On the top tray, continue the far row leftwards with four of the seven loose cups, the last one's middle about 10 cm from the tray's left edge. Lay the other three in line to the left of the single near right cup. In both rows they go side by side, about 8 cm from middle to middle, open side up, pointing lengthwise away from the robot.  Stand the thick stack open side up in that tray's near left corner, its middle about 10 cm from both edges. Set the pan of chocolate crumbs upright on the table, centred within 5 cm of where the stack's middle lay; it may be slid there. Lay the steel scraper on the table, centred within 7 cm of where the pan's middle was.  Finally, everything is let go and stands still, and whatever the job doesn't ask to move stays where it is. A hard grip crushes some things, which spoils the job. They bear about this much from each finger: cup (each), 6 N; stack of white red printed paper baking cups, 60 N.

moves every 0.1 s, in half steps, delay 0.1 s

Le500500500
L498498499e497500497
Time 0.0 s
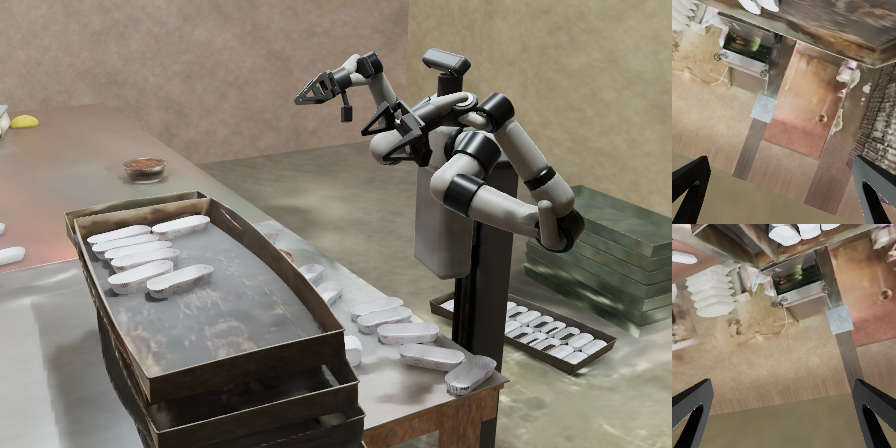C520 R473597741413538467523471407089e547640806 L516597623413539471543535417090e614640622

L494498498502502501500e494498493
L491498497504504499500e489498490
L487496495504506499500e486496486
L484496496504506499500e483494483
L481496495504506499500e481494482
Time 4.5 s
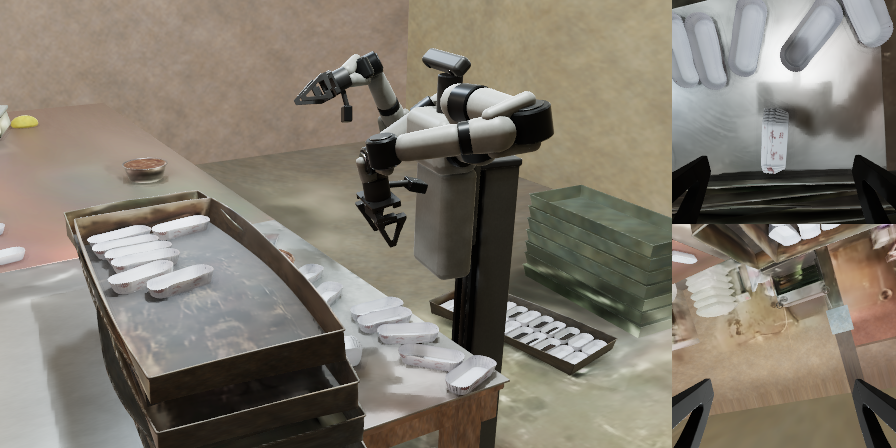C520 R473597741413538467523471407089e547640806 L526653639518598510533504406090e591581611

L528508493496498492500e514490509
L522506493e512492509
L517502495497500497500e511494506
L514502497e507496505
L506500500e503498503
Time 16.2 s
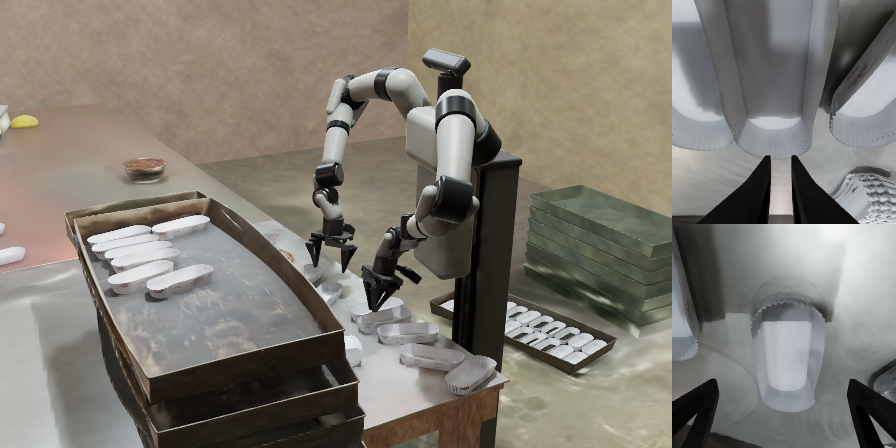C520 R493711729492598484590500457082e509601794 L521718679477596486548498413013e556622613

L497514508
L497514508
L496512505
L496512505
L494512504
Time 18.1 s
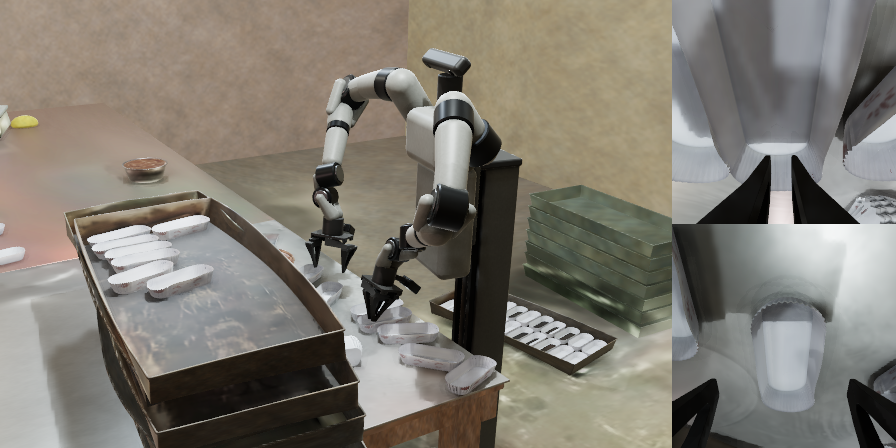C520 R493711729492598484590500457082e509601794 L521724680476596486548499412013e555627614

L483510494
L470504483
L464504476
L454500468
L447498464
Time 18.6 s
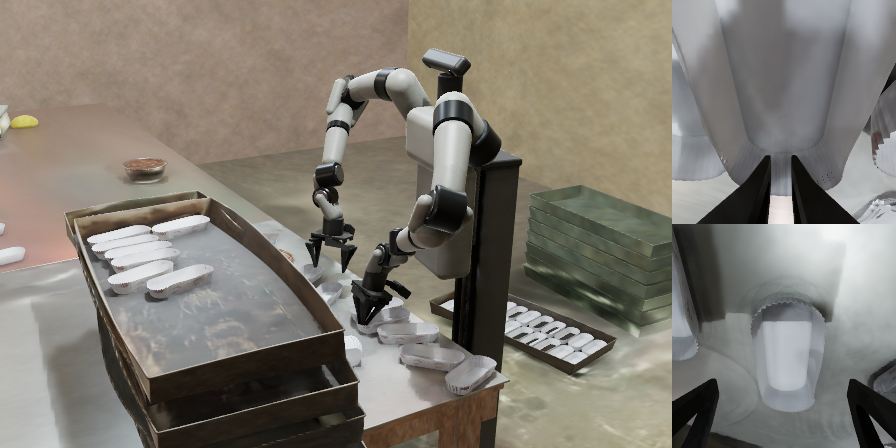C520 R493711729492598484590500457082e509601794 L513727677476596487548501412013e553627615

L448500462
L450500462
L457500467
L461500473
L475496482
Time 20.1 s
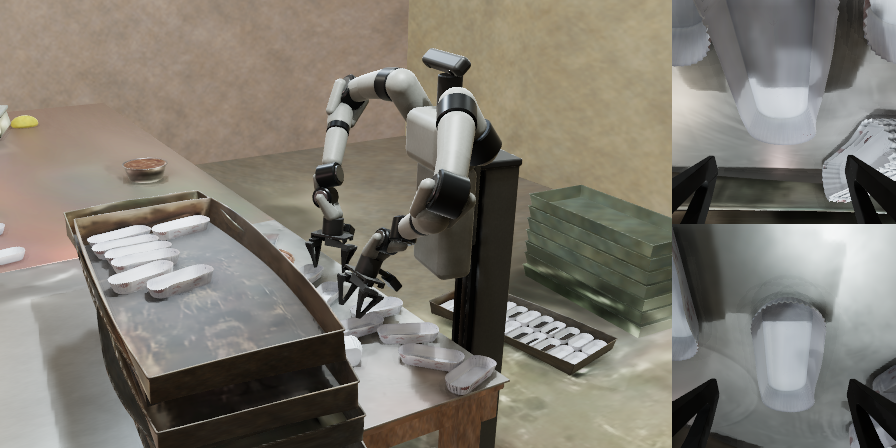C520 R493711729492598484590500457082e509601794 L507714672462590479549500413081e554619613

L518494509496500505500
L524496509
L519496511499498502500e509516499
L516496508497498503500e511518498
L523500506
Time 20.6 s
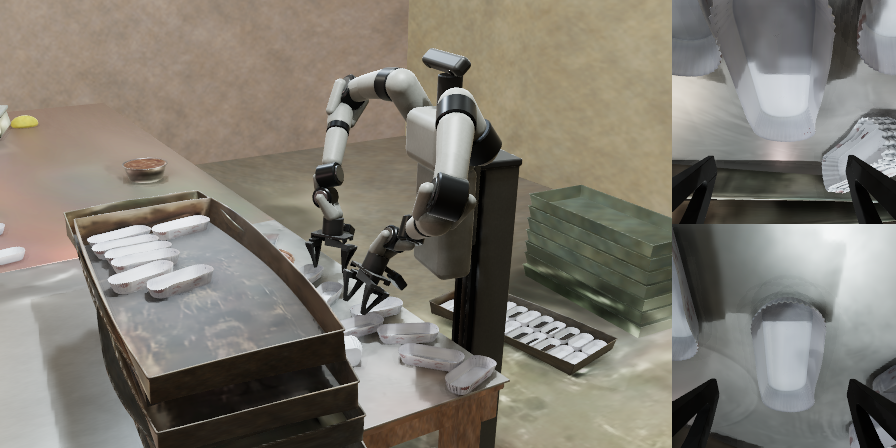C520 R493711729492598484590500457082e509601794 L510712674458588477549500413081e554621613

L520498503497498501500
L516498504
L510500502
L504498501
L504498501
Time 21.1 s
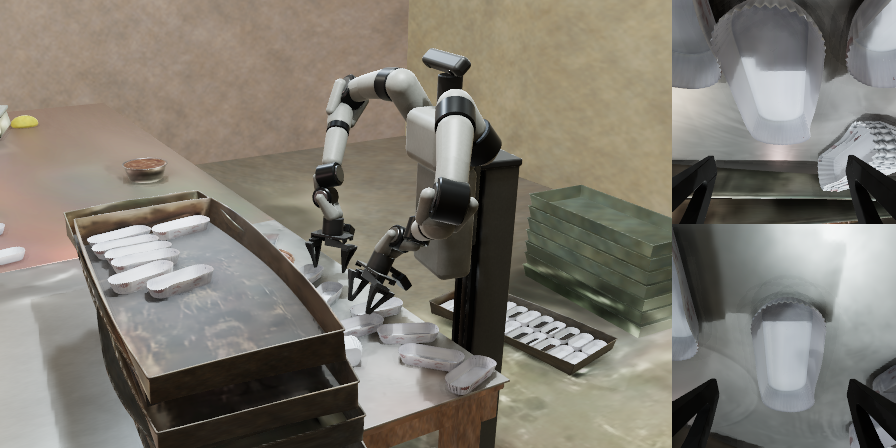C520 R493711729492598484590500457082e509601794 L512712675457587475550500413081e555623613

L504498501
L506498502
L504498501
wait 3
R501522492 L504520506500496500500
R500540487 L505536510500492500500
R503536491 L507534511500494500500
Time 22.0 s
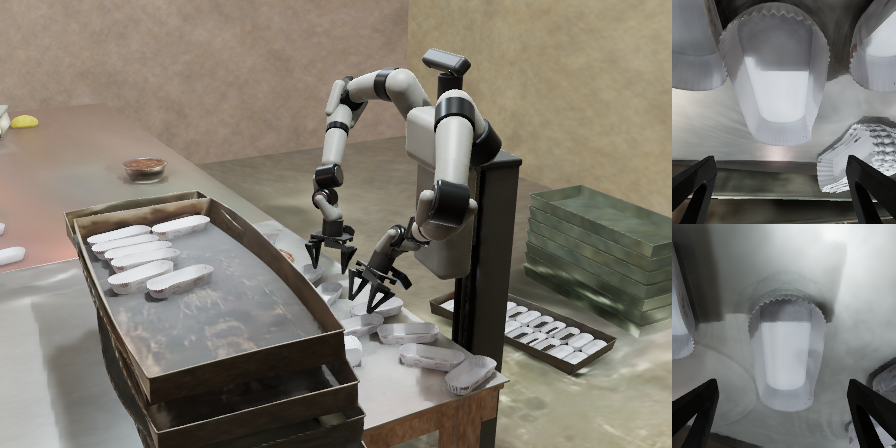C520 R493713728493598483590499457082e508603793 L513714676457587475551500414081e555625614

R503532499 L501528504
R496530501 L496526499
R494528504 L497526497e512524502
R497524503 L496520501e513522500
R495520502 L499520497
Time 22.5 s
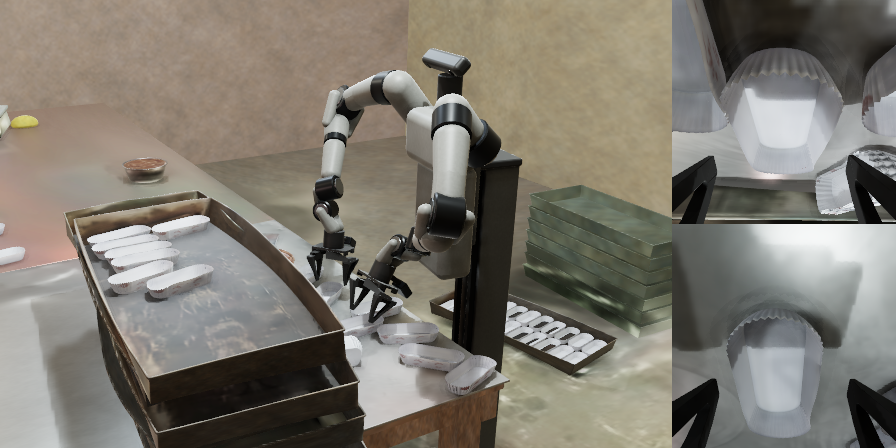C520 R495720727494598483590498457082e505608791 L514720677458587474554500416081e555632616

R495520502 L502522494
R493514502e491500488 L499516496
R492514504e491498488 L498514499
R497514503 L496514501
R497512503 L494514500
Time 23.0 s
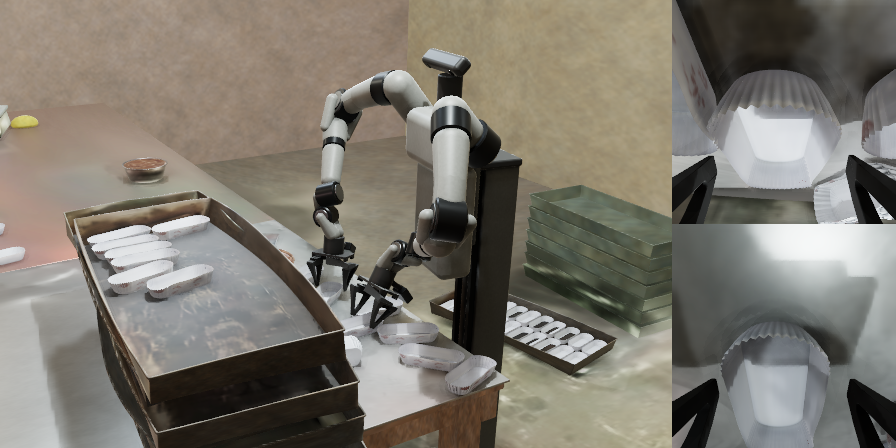C520 R494724726494598483590498457082e504610789 L515723677459587473554499416081e556634616

R497506503 L494506500
R498502506 L496502499
R499502504502500501481 L498502499500500500479
R499502504502500501481 L497502501500502500479
R500502506502500501491 L498502499500502500490
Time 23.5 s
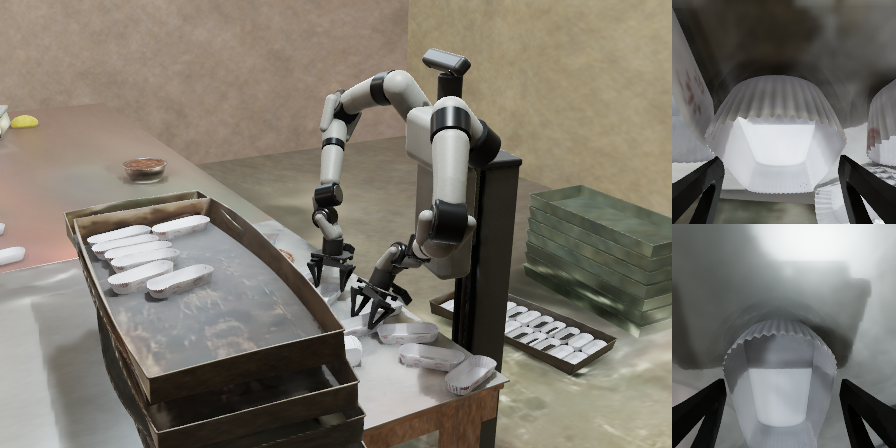C520 R493725726493598482590499457067e503611789 L514724676458587473554500416065e556635617

R499502504 Le507504498
R497502503 Le507504498
hold
hold
hold
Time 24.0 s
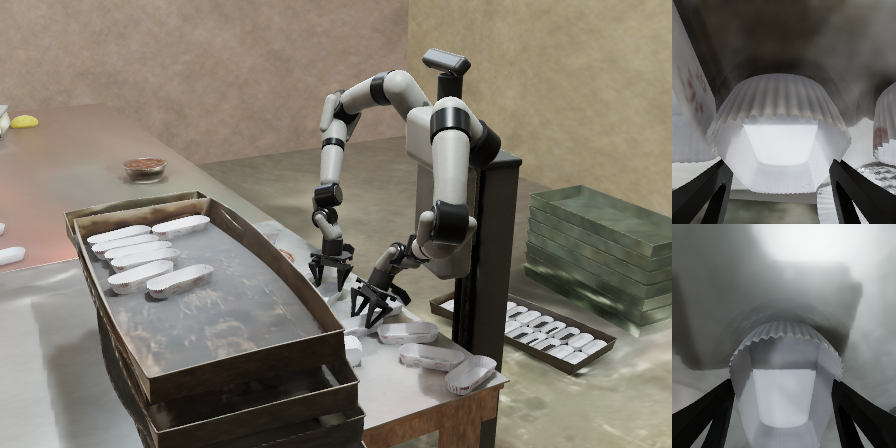C520 R493725726493598483590499457062e503611789 L513724676458587473553500415061e556635617

hold
R502500501500500500495 L500500500500500500495
R502500501500500500495 L499500502500500500495
hold
hold
hold
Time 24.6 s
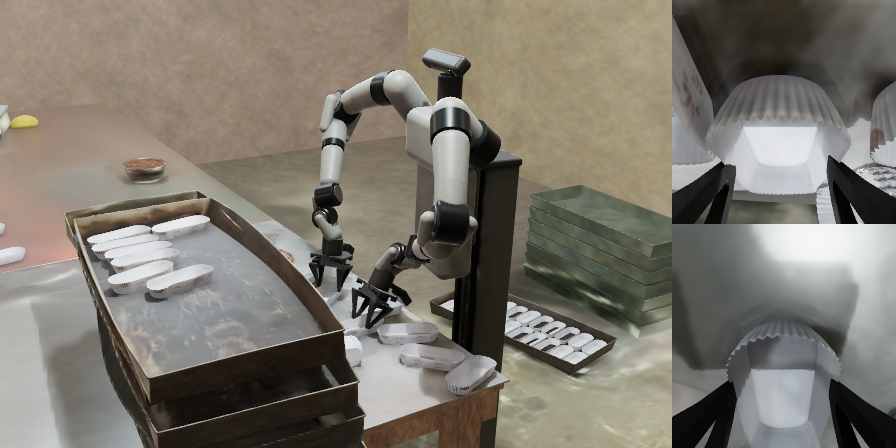C520 R493725726493598483590499457059e503610789 L514725676458587473553500415057e556635616

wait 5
R497480501 L498480499
R498460499 L498460499
R496432499 L496432494
R490416503 L494418487
R492446504 L495446490
R495480502 L498484489
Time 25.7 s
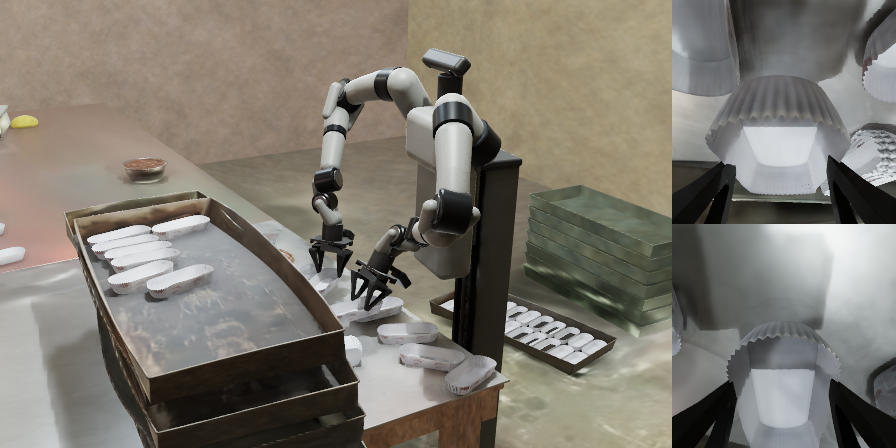C520 R492712726492598483590500457059e506603791 L512711678457587475553502415057e557628614

R504500501 L506504489
R504500501 L505504491
R504500501 L505504493
R504500501 L505504493
L505502493
L501502496
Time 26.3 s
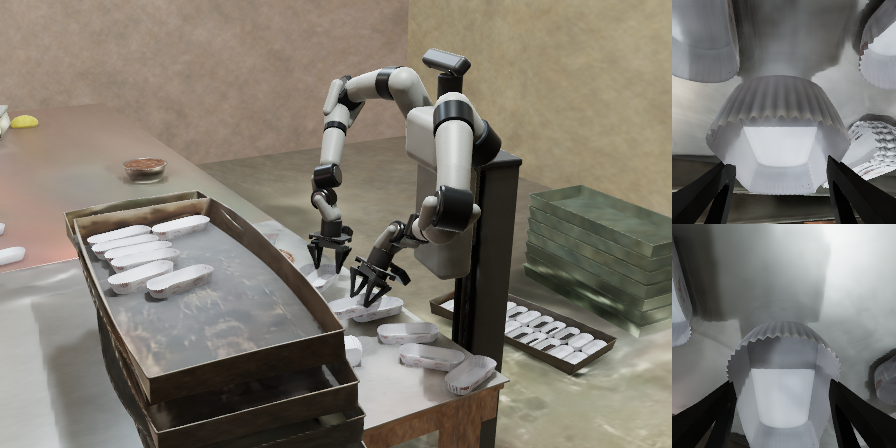C520 R492711726492598483590500457059e506601791 L513710677457587474553501415057e557627613

hold
hold
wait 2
R496474501 L487466495499502497500
R490450498499502497500 L476436491499504497500
R479424492499504497500 L449404488499510497500
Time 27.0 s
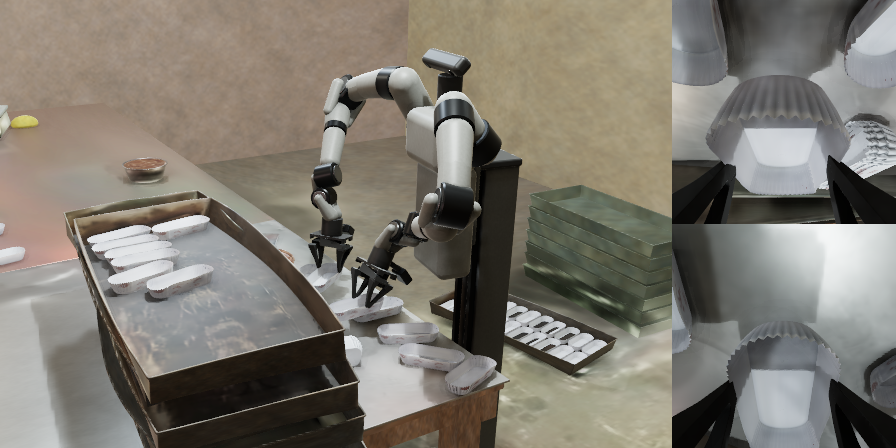C520 R493709727495599484590498456059e507600792 L512708676460588474552498415057e557623613

R470412489498508499500 L440400482496514494500
R468406488499508497500 L435392480496516494500
R469408491499508496500 L440394482496518492500e504396501
R466408488499510497500 L447394481495518492500e507396509
R469410486499510497500 L446390478493516495500
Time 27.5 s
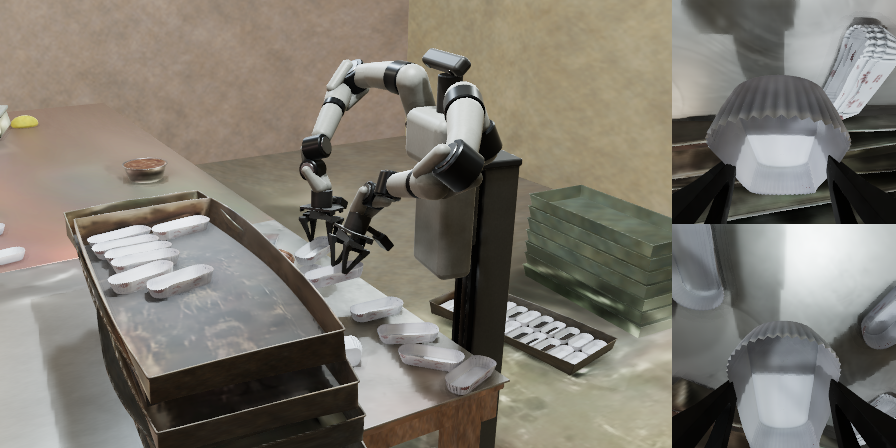C520 R487688725499599484586493449059e511589793 L499683671465590474541490410057e559601611

R464410487501510498500 L458388476494512498500
R460412487501510498500 L473390475497510497500
R456414486502508501500 L478394460496506501500e547420517
R458416480502506501500 L479396452496502505500e554422520
R454424479501506503500 L474424448497498508500
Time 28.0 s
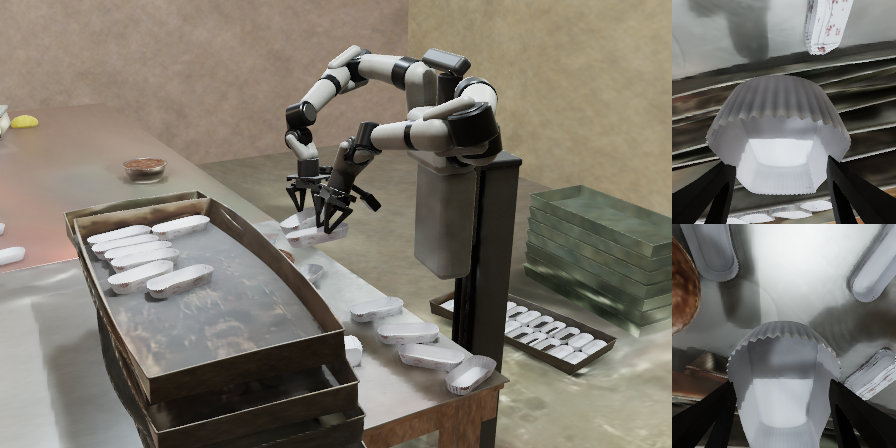C520 R479667723503599484580488441059e513581791 L490656664466590473533485407057e565583613

R454432479502506505500 L470448455499496508500
R466450483502502505500 L482474468
R463452478502500507500 L478482466503498503500
R458448476502502505500 L466478460502498505500e508486507
R464458481502502507500 L474486467e505488508
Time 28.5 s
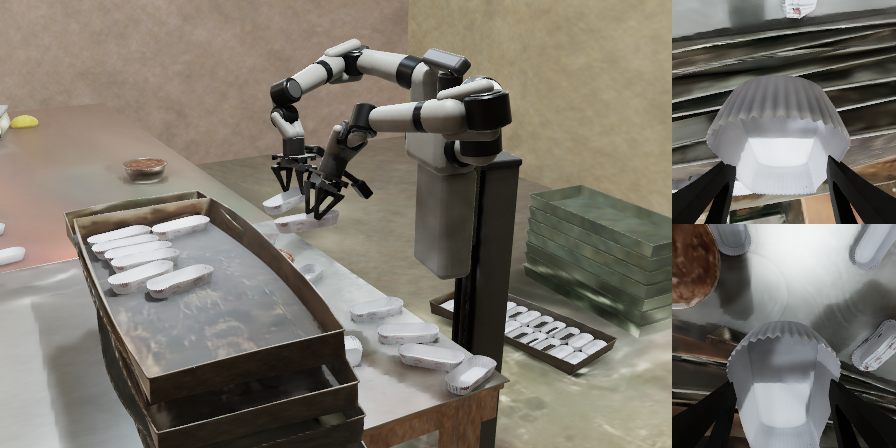C520 R470652719502599485577489437059e511577786 L484646652463588471536485408057e571577615

R465464479502502507500 L471488468502498505500
R461464477504502506500 L462494469505502504500
R452464474503502510500 L450492452504498506500
R454464468500500511500 L450500452502498505500
R453474472503502510500 L452508457503500503500
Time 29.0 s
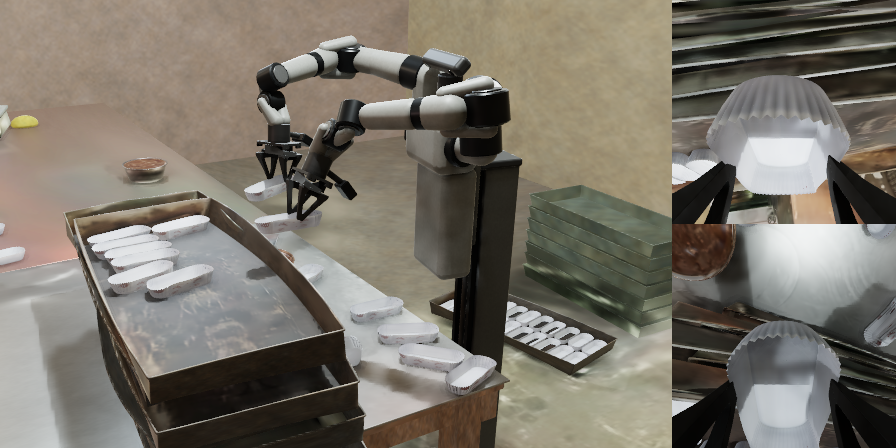C520 R460643715497599486575493434059e507574779 L474642640460587471541488409057e570576615

R453478472504504508500e483486453 L450508456505500504500
R452480468502504507500e484486451 L449508458505500504500
R453484466502504507500 L449510458503500503500
R450494467502506507500 L449512460503500503500
R452500469502508505500 L448514462503502503500
